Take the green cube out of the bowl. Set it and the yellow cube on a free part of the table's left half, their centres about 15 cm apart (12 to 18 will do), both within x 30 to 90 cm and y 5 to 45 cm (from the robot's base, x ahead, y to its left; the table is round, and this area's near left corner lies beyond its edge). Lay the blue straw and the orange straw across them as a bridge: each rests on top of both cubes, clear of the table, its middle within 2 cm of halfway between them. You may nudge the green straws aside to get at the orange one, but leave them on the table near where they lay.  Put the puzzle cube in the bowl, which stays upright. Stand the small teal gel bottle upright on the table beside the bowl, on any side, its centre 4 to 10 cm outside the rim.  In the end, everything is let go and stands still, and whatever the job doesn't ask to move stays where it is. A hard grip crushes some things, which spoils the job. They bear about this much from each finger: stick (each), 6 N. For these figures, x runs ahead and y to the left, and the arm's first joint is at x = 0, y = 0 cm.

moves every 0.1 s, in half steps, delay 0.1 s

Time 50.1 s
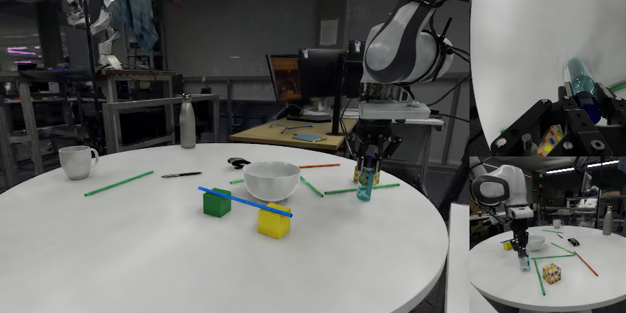C514 R586558428500600501402500518030e622410353

R502416500
R506414498
R510434494
R514456494
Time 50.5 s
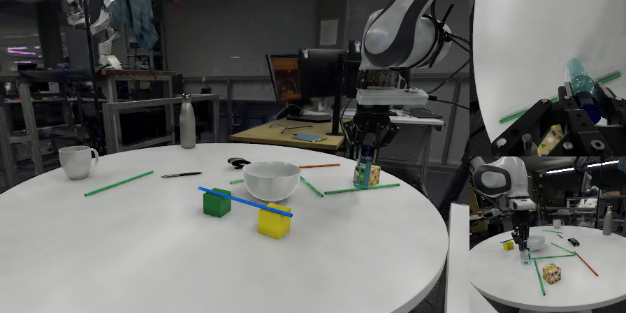C514 R585550429498600500402498517030e625409349

R516472494
R518482495498502494490
R518486495498502494490
R518486497500502494490
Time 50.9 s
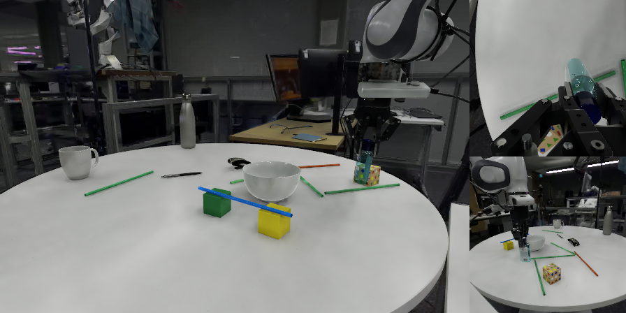C514 R585547429498600500401498517030e627409346

R514486498
R510488500
R506492500
R502496498
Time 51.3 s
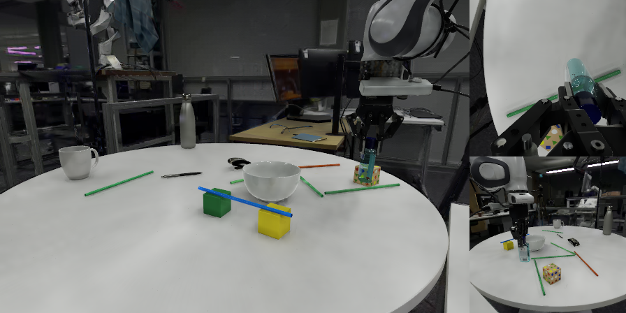C514 R586545429500600500402500518030e629409345

hold
R500504498
R498504498
R498504498
R498504498
R498504498
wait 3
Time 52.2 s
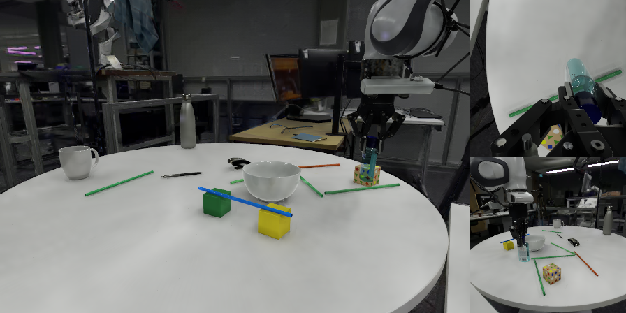C514 R587545428500600500402500518030e629408344

hold
R484502496
R470504489
R439508472
R409512457
R378518442
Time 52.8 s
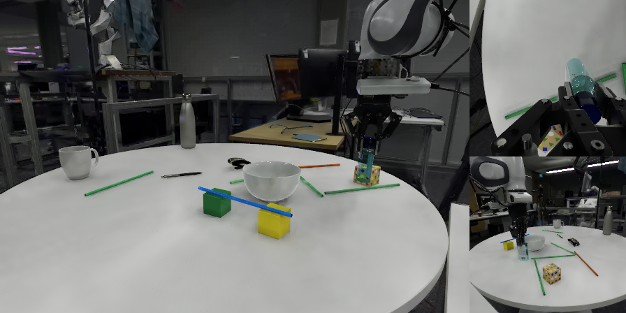C514 R583545426501600500402501517030e628408344

R356524434
R364538438
R378546448498504504490
R411554471496504504490
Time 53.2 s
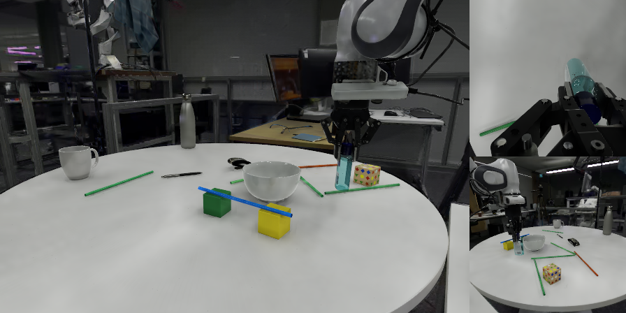C514 R565548415501600501401501516030e624409344

R438560488496504504490
R462556503496504502490
R474550507
R480538509
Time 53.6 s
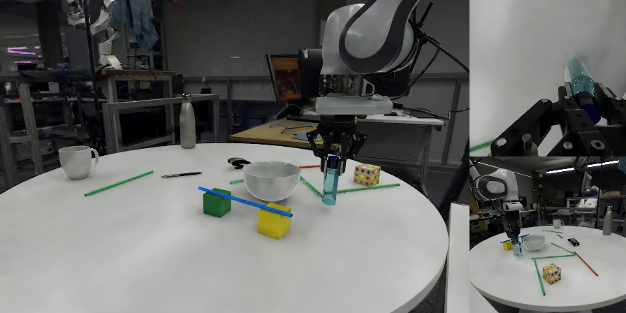C514 R558555412501600501401501516030e617410349

R480530507
R480520505
R480514505
R480510503
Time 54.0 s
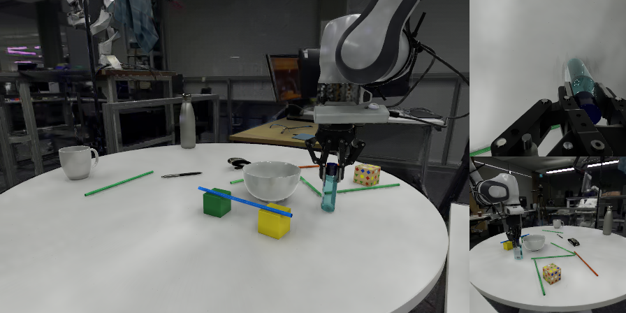C514 R557558412502600500401502517030e613411352

R482508503
R482510503498504504528
R482510503498504504528
R486496502498502502528
